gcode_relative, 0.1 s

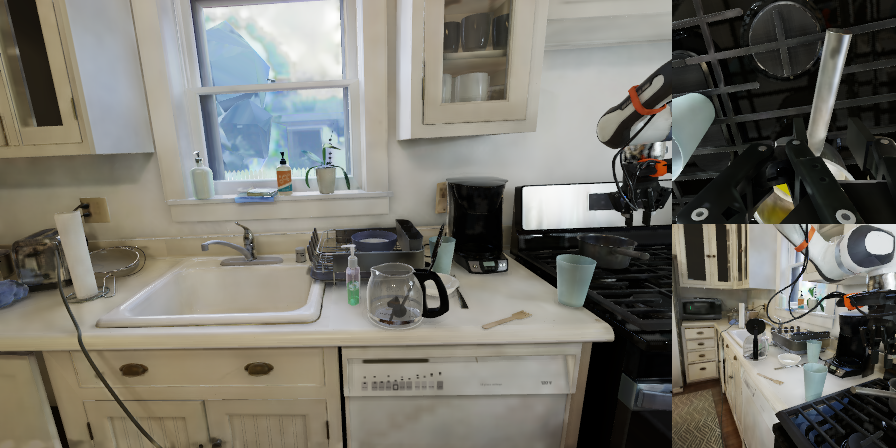R 412 -480 215, -6 -10 -99, 66 74 -11, 37. Camera 49 677 453, 85 -47 -23, -49 -87 -4

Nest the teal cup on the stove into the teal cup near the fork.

G91 G1 X-2.8 Y-8.7 Z0.9 A0.0 B0.0 C0.0 S36.4
